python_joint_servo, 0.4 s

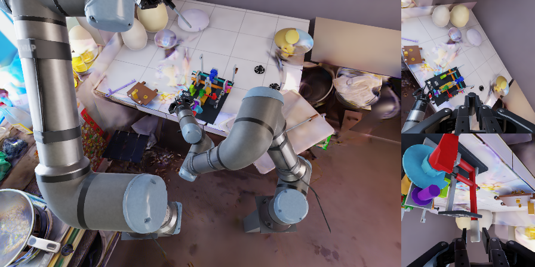R joints -25 -123 -119 29 45 -162, 562 120 164, 89 23 -39, -29 95 -12, 29. L joints -95 -88 -50 -96 82 315, 493 95 714, 58 -19 -79, 43 -75 50, 13. Camera -122 18 1068, 47 0 -89, -4 -100 -2
right.servo_j([-0.440, -2.147, -2.073, 0.498, 0.779, -2.836])
right.gripper.move(0.029)
left.servo_j([-1.661, -1.531, -0.864, -1.672, 1.433, 5.502])
left.gripper.move(0.013)

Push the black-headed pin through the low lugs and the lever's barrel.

right.servo_j([-0.453, -2.182, -2.037, 0.508, 0.780, -2.860])
left.gripper.move(0.000)
